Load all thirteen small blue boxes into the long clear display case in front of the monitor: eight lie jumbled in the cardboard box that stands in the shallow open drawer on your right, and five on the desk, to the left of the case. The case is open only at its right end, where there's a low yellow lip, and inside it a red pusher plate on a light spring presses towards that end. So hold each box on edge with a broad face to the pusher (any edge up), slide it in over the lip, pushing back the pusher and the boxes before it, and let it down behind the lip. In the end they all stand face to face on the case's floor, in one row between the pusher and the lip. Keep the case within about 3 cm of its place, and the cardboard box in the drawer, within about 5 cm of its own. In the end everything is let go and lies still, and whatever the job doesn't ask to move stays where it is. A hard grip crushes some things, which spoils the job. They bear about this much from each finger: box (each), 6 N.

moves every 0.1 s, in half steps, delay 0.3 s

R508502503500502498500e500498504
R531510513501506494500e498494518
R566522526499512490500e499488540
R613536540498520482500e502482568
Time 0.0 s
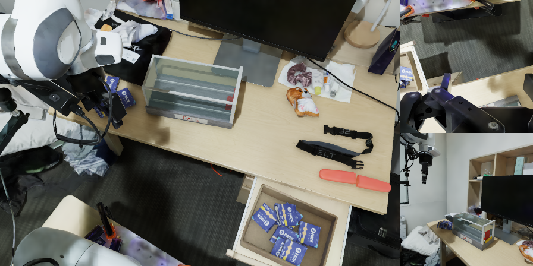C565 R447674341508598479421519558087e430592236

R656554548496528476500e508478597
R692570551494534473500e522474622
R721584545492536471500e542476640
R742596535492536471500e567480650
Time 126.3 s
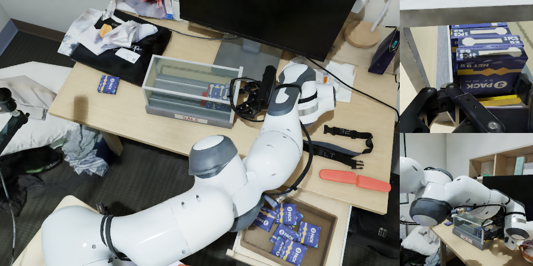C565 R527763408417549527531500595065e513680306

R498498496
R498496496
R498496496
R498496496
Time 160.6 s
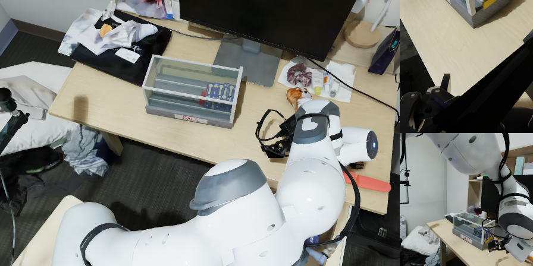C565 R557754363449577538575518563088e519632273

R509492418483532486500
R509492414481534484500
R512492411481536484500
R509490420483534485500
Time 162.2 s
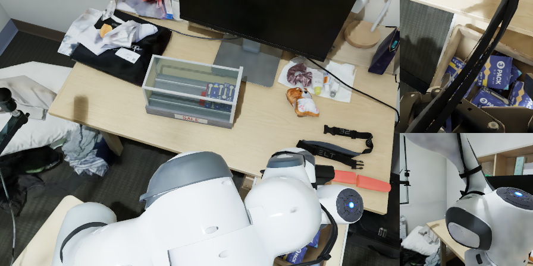C565 R568759312491596525599511495088e503610267

R510508427481530484500
R511514423479532484500
R510512431481528486500
R510520431481528484500e502506522
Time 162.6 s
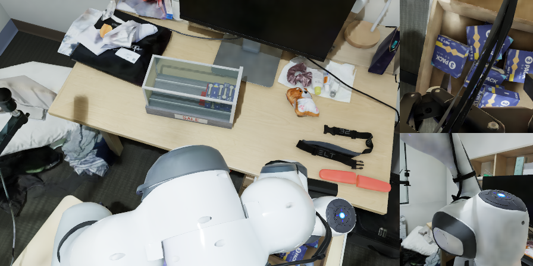C565 R570762301499599516597504478088e501609269

R512528435483528485500e510514525
R511534439485526485500
R508530459489518489500
R509532471493512491500
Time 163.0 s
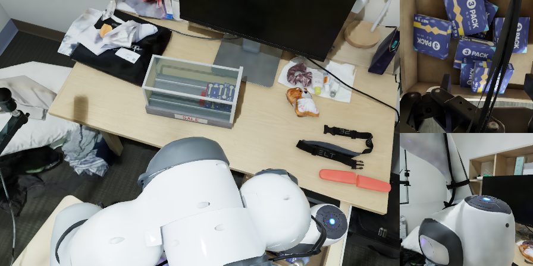C565 R571765290505600507593497465088e501609272

R508532479495508492500
R510532481495506492500
R510530481495504494500
R511526485497502494500
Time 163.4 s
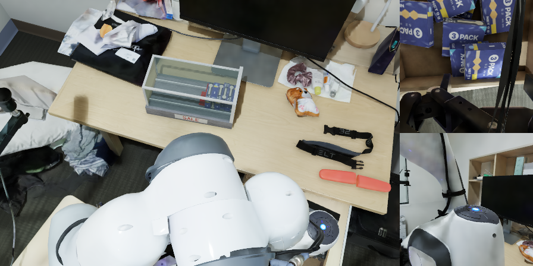C565 R571770282509600501589492455088e503612275

R513520491499500494500
R514518495499500494500
R514518495499500494500
R514520495499498494500
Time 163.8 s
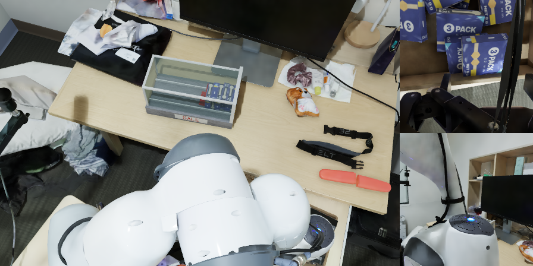C565 R570773279510600499588491453088e505614276

R514520495499498494500
R514516497501498494500
R516512499501498494500
R516508499
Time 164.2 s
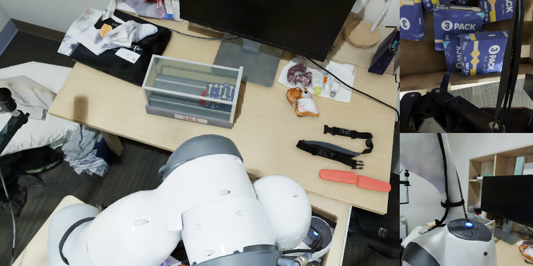C565 R570775278510599498587490452088e507616276

R516504501
R516504501
R514504501
R512504501
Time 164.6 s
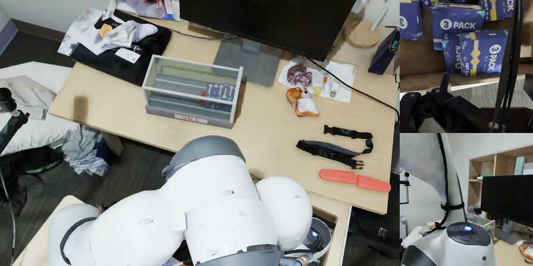C565 R570777278510599498587490452088e508617276

R506504503
R504502502
hold
hold
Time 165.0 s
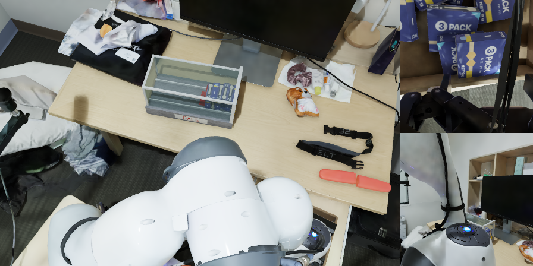C565 R572777278512599498587488452088e508617276

hold
hold
hold
R500516502
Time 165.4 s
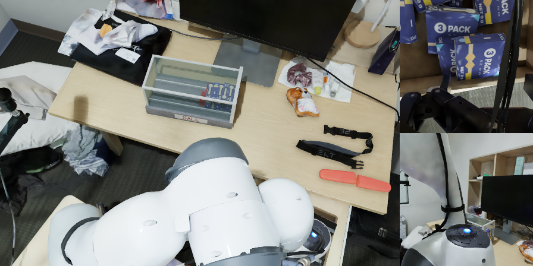C565 R572777278513599498587488453088e509618276

R502528504
R501538506500500502500
R504540504
R506536505
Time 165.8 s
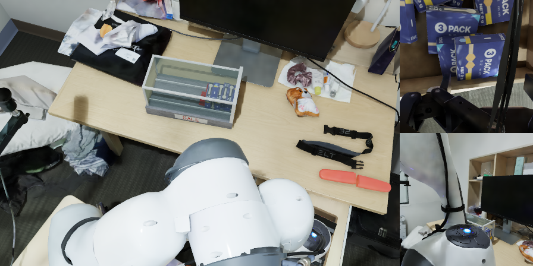C565 R572778278513599498587488453088e509618276

R508530503
R508526503
R508524503
R506518503
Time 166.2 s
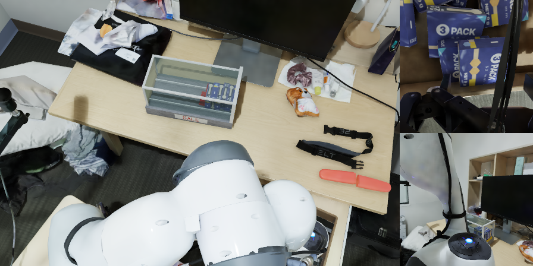C565 R572783279512599498588489454088e512622276

R504516502
R504516502
R502512502
R502508502
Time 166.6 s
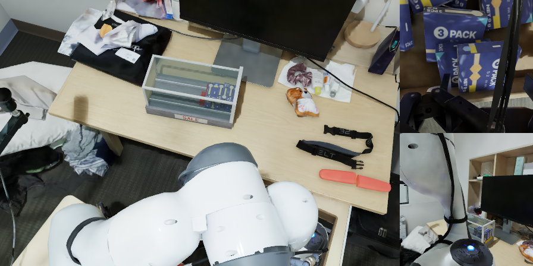C565 R573786279512599498588489454088e513625277

R502504500
hold
hold
hold
